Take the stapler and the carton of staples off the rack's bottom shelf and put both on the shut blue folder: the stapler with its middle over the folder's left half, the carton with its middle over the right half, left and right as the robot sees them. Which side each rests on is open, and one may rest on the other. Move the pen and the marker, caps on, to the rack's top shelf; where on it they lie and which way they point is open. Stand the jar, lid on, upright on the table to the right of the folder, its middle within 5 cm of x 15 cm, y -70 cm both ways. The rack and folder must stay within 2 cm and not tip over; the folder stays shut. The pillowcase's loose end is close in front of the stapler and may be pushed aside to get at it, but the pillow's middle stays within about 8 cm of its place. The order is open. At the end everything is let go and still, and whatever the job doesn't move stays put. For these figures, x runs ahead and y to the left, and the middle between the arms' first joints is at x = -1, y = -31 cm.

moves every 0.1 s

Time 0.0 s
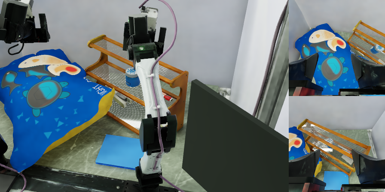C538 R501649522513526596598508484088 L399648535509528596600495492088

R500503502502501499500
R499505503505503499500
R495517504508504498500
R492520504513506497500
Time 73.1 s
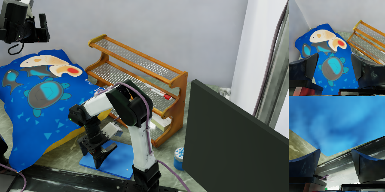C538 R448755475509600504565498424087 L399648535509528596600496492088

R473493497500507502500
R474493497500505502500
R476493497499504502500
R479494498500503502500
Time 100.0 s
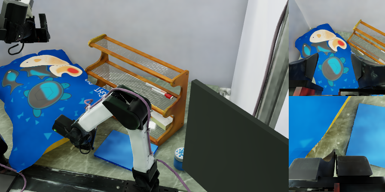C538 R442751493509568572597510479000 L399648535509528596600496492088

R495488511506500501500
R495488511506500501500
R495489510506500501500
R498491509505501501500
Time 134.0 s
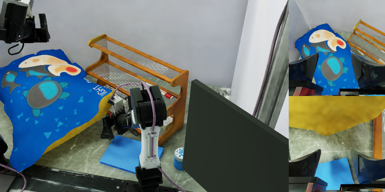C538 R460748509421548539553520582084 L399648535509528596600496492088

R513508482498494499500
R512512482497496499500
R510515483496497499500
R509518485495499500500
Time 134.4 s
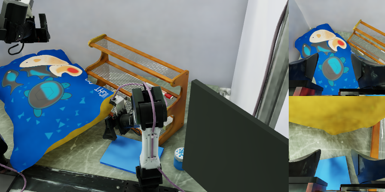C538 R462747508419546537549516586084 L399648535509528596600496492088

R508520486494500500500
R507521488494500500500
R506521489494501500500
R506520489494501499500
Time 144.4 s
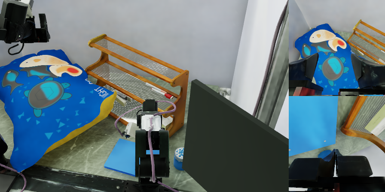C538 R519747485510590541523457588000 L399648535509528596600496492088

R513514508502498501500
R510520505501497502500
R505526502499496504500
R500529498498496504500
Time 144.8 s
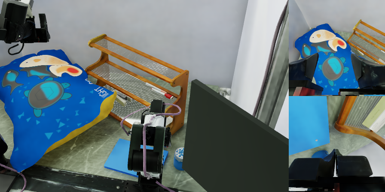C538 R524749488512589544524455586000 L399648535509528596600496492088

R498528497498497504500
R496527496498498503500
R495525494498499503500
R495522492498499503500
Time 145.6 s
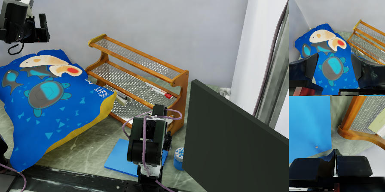C538 R525755489511589544524455586000 L399648535509528596600496492088

R487515490496503503500
R487513491496503502500
R489513491496504502500
R490512491496504501500
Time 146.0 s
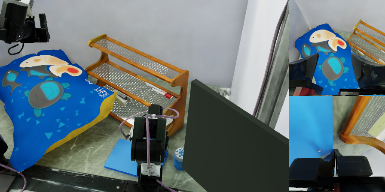C538 R521756489510590543524456586000 L399648535509528596600496492088

R489511493497504501500
R488510494497503501500
R488509495497503501500
R489509496497503501500
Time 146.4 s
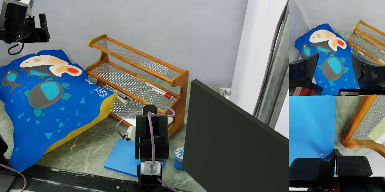C538 R518757489510590542524456587000 L399648535509528596600496492088

R489508496498503502500
R489506497498503502500
R489504498499503502500
R491504498498502501500
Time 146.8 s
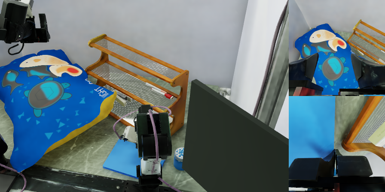C538 R515758490510590542525457587000 L399648535509528596600496492088

R492504499
R492504499
R493504499
R494503498
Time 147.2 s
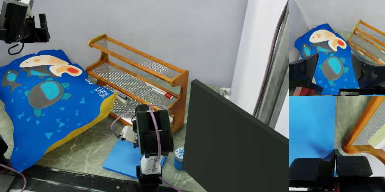C538 R513758490510591541525458587000 L399648535509528596600496492088

R495504496498501501500
R495505495497499502500
R496505495497499501500
R497505495497499501500
R497505495
R497505495497499501500
R497505495497499501500
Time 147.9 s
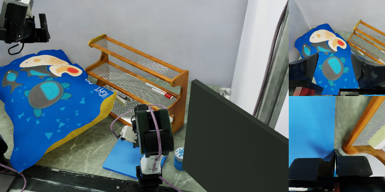C538 R513758490510591541525458587000 L399648535509528596600496492088

R497504495
R497503495
R498502496
R499502496
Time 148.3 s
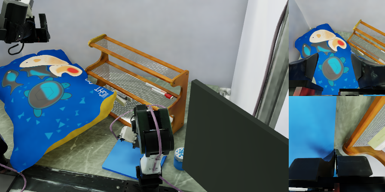C538 R512758490510591540524459588000 L399648535509528596600496492088

R500502496
R500502497
R500502497
R500502497
R500502497
R500502497
R500501498
R500502498
R500501498
R499501498
R499501498
R499501498
R500501498
R500501498
R500501498
R500501498
hold
R500499499
R500497500499500500500
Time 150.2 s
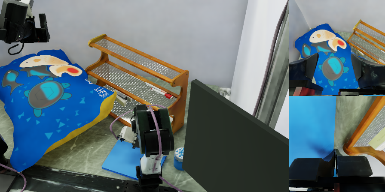C538 R512759490509591540524459588000 L399648535509528596600496492088

R501494500498499500500
R502488500
R502483500497499499500
R503478500
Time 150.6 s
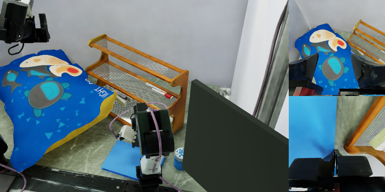C538 R511757488508593536524463590000 L399648535509528596600496492088

R504474500499500498500
R506474500501505499500
R508474500503510501500
R511480494503517503500
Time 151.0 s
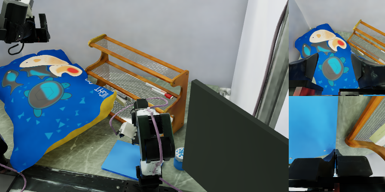C538 R512752485507594532529467590000 L399648535509528596600496492088

R514485488502522504500
R515488483502525505500
R515490482501525506500
R515490482502525506500
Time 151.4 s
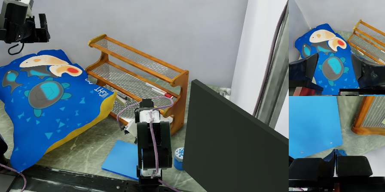C538 R515750477508596528551472582000 L399648535509528596600496492088

R515492481501525506500
R515493481501523505500
R515495481500522504500
R515497483501516502500
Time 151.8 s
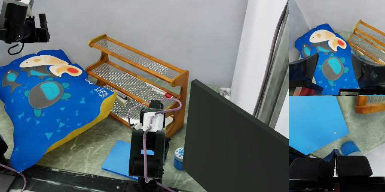C538 R518749470507597524571478567000 L399648535509528596600496492088

R515500485501511501500
R512501491502506499500
R511506494502500498500
R510509496502495496500
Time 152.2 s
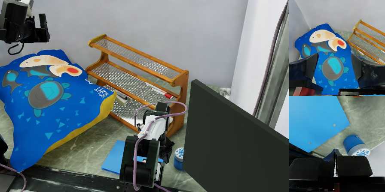C538 R520749466507597525578479559000 L399648535509528596600496492088

R510509498502495496500
R510508503503495495500
R510507509504496495500
R511508512505497495500
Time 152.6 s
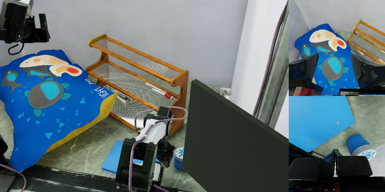C538 R521751464506597524577480561000 L399648535509528596600496492088

R511505513506498494500
R511504511505499494500
R510504508503500494500
R510503507503500494500
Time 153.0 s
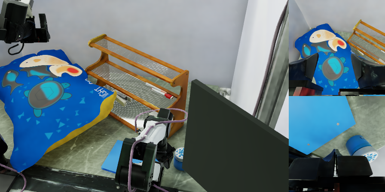C538 R521753464506597525577479561000 L399648535509528596600496492088

R510502507503500494500
R511501508503500494500
R511500509503500494500
R511500509503500494500
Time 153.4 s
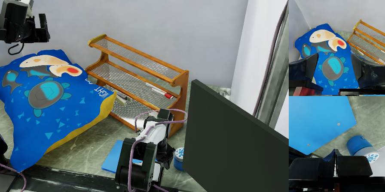C538 R521754464506597525577479561000 L399648535509528596600496492088

R511500508503500494500
R510500507503500495500
R508499506502499496500
R505499504501499497500
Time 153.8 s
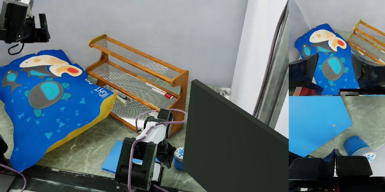C538 R523754465510596527576475560000 L399648535509528596600496492088

R503499502
hold
hold
hold
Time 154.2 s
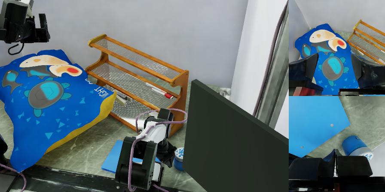C538 R523754466511596527575474560000 L399648535509528596600496492088

hold
R499501500501501501500
R498502501
R497504503502502500500
R497506506503502500500
R496508506503503500500
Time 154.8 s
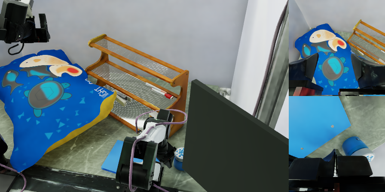C538 R523755466511595528576474560000 L399648535509528596600496492088

R495509506502503500500
R496509505501503500500
R496508503501503500500
R497505502501503500500
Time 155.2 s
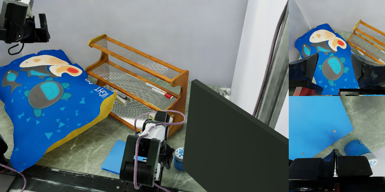C538 R522758467511595528576474560000 L399648535509528596600496492088

R497503502
R496501503
R495501502
R493501503500503500500
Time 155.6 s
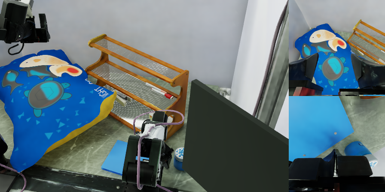C538 R521758468512595528576473560000 L399648535509528596600496492088

R491501503500504500500
R490501504501504501500
R490500506502504501500
R491499508502504500500
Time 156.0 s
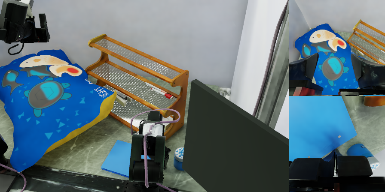C538 R518758468512595528576474560000 L399648535509528596600496492088

R490499509502504500500
R489498511502503501500
R489497512503504501500
R489495515504504501500
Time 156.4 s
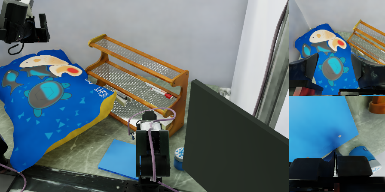C538 R516760469513596525575474560000 L399648535509528596600496492088

R488494517504504501500
R487494518505503502500
R485494519505503503500
R485493520506503503500
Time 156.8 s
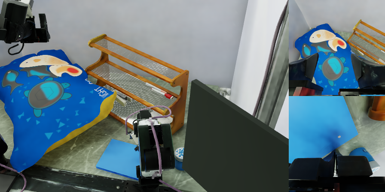C538 R514760470515596525575473560000 L399648535509528596600496492088

R483493520506503504500
R483493520506503504500
R484493520506503504500
R486494518505503504500
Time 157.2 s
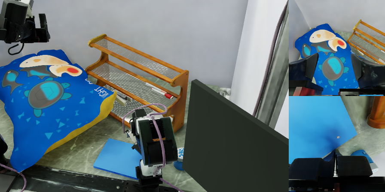C538 R511760472515596524575473560000 L399648535509528596600496492088

R486494518505502504500
R485494517505502504500
R486494516505501504500
R487494516505501504500
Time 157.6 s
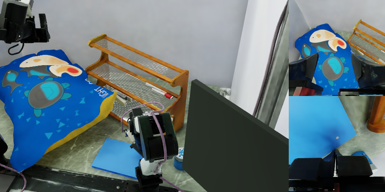C538 R510760473516596524575472560000 L399648535509528596600496492088

R488494515505501505500
R488495513504500505500
R488495510503499505500
R488495510503499505500
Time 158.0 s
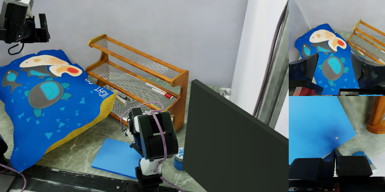C538 R509760474516596524575473560000 L399648535509528596600496492088

R489495510503500505500
R489495510503500505500
R490495510503500505500
R490495509503500505500
R490495510503500505500
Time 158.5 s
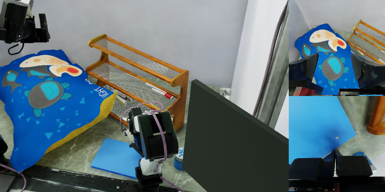C538 R508760474514596524575474561000 L399648535509528596600496492088

R491495509503500504500
R494496507502500502500
R498498504
hold
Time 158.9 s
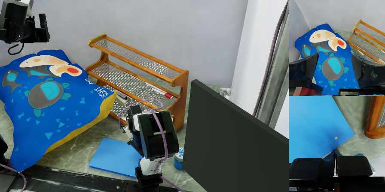C538 R506759476511596526576475560000 L399648535509528596600496492088

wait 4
R502499498
R503498497
R505495495498499499500
R507492493497498499500
R507486491496498499500
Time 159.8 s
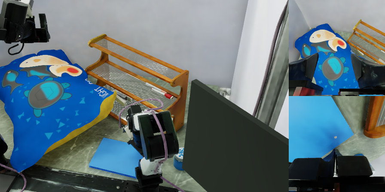C538 R506757476511596526576475560000 L399648535509528596600496492088

R507482490496498499500
R505477490496498499500
R504475489495498499500
R502476488495502500514
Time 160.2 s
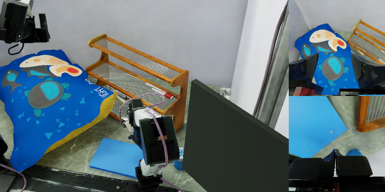C538 R507750477510596527576475560000 L399648535509528596600496492088

R500479486495505501513
R494486483495511502526
R489491482495517504515
R484496481494520505524
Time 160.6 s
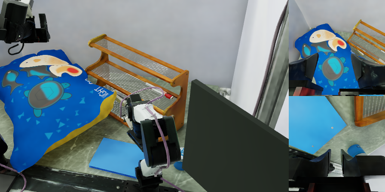C538 R504745476510596525582478553028 L399648535509528596600496492088

R481499480494521506515
R480501480493522506525
R479501479493522506516
R479500480493522506525
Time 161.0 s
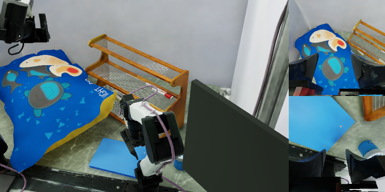C538 R498745472508598520591485538057 L399648535509528596600496492088

R479500481493522506515
R480500481493522506524
R480500481493522506515
R480500480493522506515
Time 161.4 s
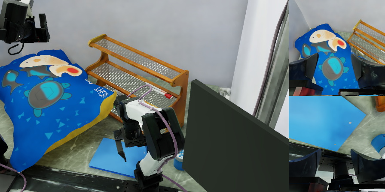C538 R491745469505599515597492521083 L399648535509528596600496492088

R479500480493521505506
R479501479493521504500
R479503478492521503500
R479504476492520502500
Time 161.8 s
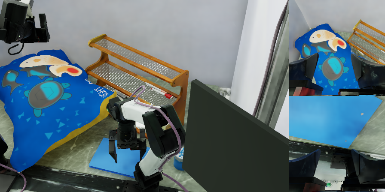C538 R483745466501599511600498504087 L399648535509528596600496492088

R479505475491520502500
R479505475491520502500
R480506476491520501500
R487505481492516500500
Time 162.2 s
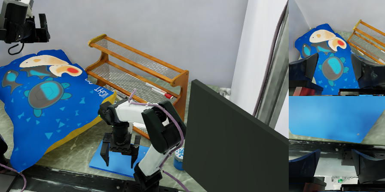C538 R476747461499600505599501488087 L399648535509528596600496492088

R490507484494512500500
R491508487495510500500
R493508489496507500500
R496511491497504500500
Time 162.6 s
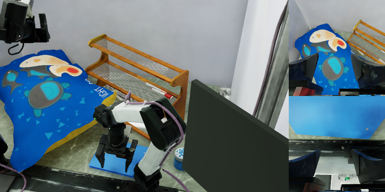C538 R471748459497600502598503480087 L399648535509528596600496492088

R500513493498502499500
R503514493
R506514491497499498500
R511513490497499496500
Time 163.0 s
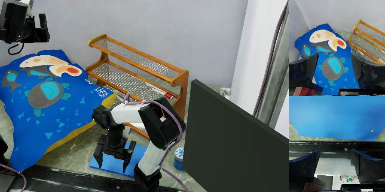C538 R469749460495600503597505478087 L399648535509528596600496492088

R514512488496498495500
R516512487496498494500
R516511488496497494500
R515510489496498494500
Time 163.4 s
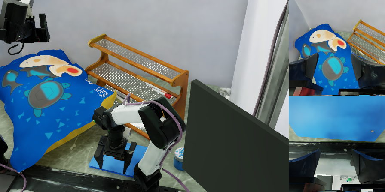C538 R470750459496600503598505478087 L399648535509528596600496492088

R513509490497498494500
R513508490497498495500
R513508490497498495500
R513508490497498495500
